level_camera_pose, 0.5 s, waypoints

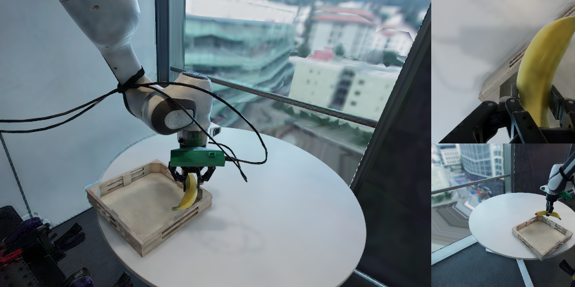R -32 473 583, 1 100 2, -99 2 -10, 33. Camera 587, 4 47 88, 100 -9 0
R492618396501600502401502490033

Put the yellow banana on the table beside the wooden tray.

R524631376500600500401500489000
